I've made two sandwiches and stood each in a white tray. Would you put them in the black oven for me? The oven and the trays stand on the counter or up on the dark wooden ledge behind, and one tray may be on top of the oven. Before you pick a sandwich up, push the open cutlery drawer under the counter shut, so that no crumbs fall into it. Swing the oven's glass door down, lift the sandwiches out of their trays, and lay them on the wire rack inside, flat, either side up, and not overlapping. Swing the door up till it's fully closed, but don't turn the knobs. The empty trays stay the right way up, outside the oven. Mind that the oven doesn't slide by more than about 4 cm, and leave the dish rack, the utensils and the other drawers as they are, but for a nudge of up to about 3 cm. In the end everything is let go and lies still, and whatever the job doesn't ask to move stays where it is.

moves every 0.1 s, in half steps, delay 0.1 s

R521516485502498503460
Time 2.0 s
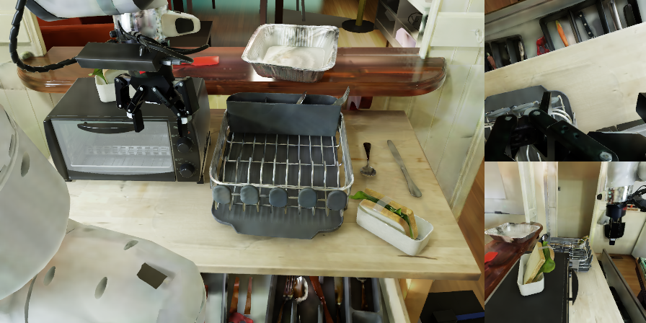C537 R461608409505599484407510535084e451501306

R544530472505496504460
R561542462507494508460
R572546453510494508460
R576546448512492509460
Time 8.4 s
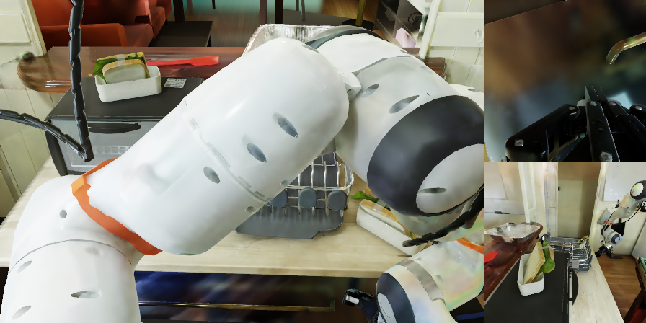C537 R556702395477561576408461504000e530552335

R518492531511504496500
R519492524510504497500
R518492519510504497500
R518492519510504497500
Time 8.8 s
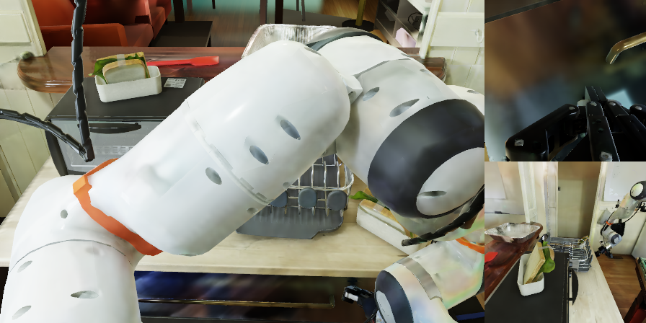C537 R556702397478560577408461504000e531552335

R518492519510502497500
R517492518507502496500
R514492515505502497500
R509494511
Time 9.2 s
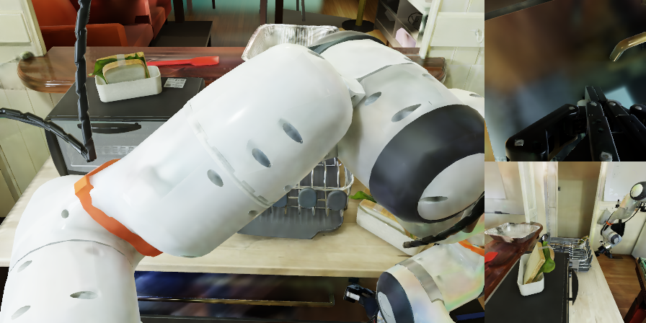C537 R557702398479558579408462504000e531553335

R504496507
R502496508
R502496508
R502496508
R501496506
R501496506
R501496506
R501496506
R501496506
R501496506
R501466474
R499436440
R493400414
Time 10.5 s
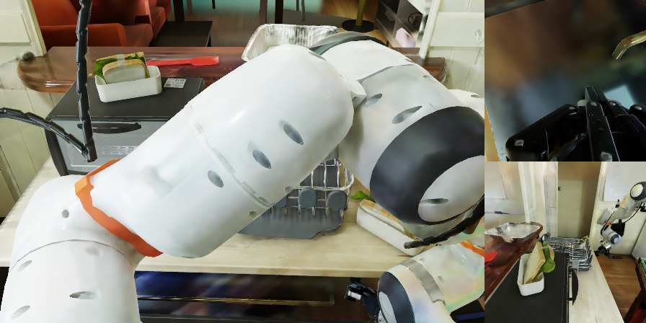C537 R558701398480557580407462504000e531552334

R479374389
R466396399496496500500
R448382419492494502500
R433370438491494505500
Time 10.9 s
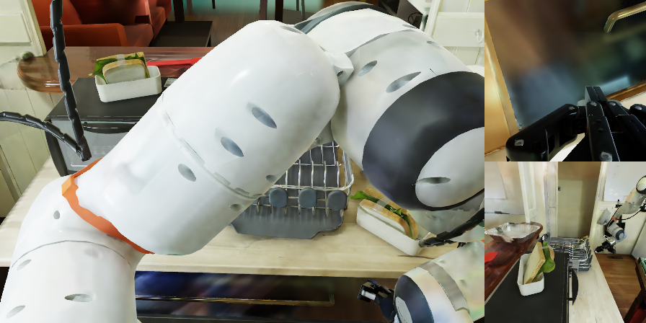C537 R562687390483555582407464505000e527542328

R412358466482492501540
R420388471482494501540
R409384484473494497540
R396390497464494494540
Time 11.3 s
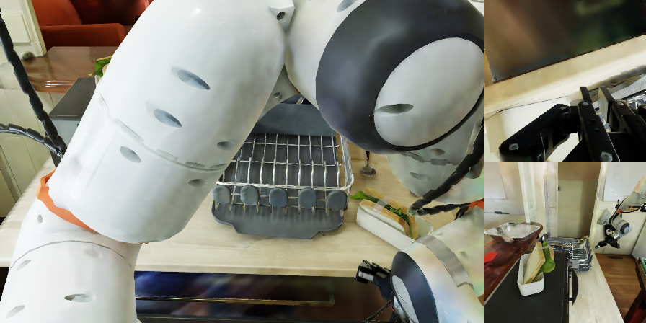C537 R557670389483555582406466503018e516527326

R384386508457494491534
R373384517454494485525
R370388519453494484515
R369398518452496482506
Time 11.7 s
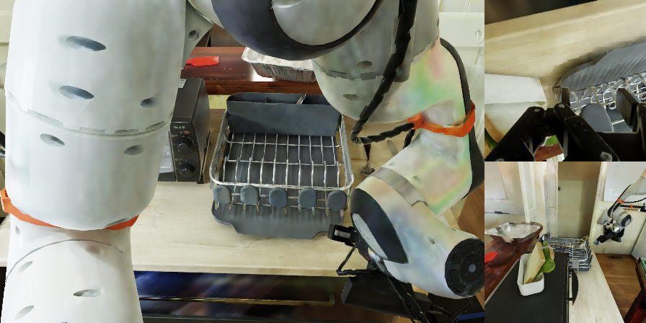C537 R545655397483566573404471504054e497513328

R374410515454496481500
R387428506457496482500
R403442502461496481500
R421454496464496482500
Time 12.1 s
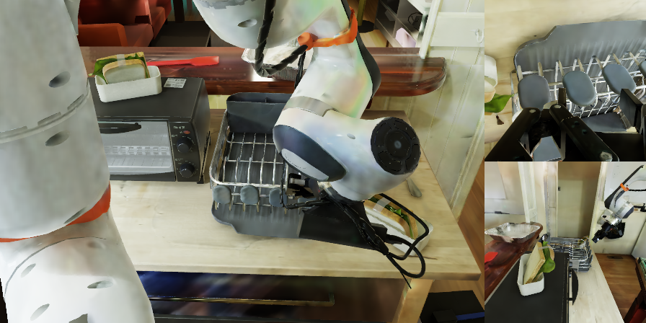C537 R527641407485579559402479503056e474504325

R428464496465496481500
R433468500467496480500
R436470506470496481500
R436472510472496480500
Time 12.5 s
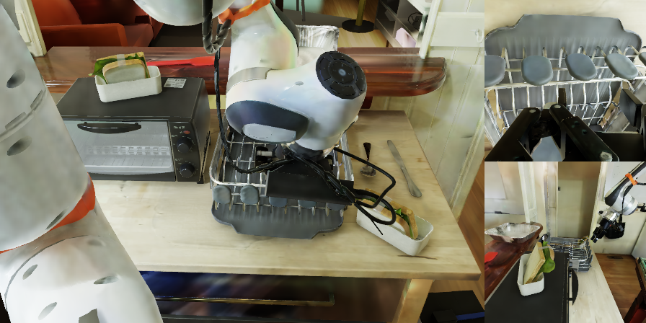C537 R514635413486588546401485500056e462502322

R437472512473494479500
R438474513473494479500
R440476520475492478500
R440476524476492479500
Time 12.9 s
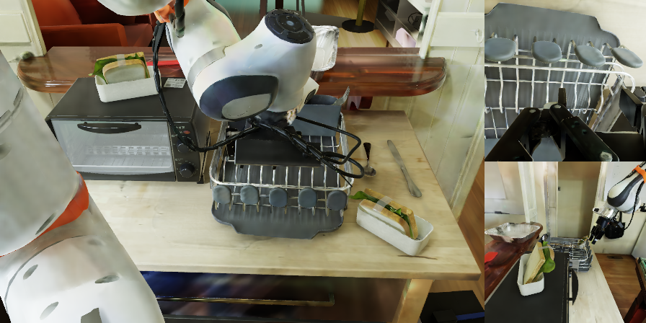C537 R502631419490593534401491495056e455502321

R442476528477490481500
R442478528478490483500
R445478528478488483500
R447480529480488482500
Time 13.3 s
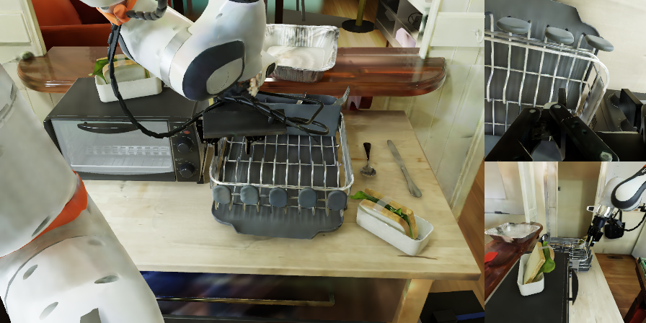C537 R489628426494597524401497487056e451502321

R446484530482486481500
R443488534483484482500
R444492535484482484500
R443496536487480482500
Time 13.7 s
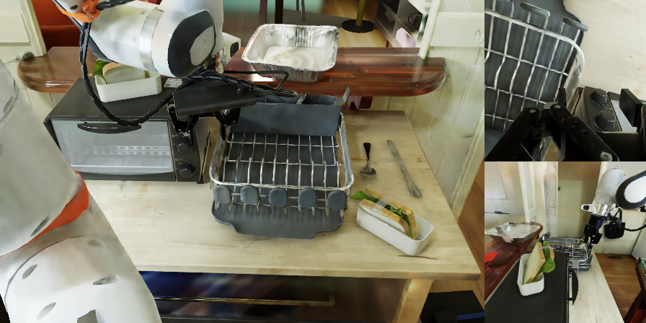C537 R477625432500599516403504476056e449502323

R442498539490478483500
R439500538492478482500
R436502538495476480500
R436502538499474479500
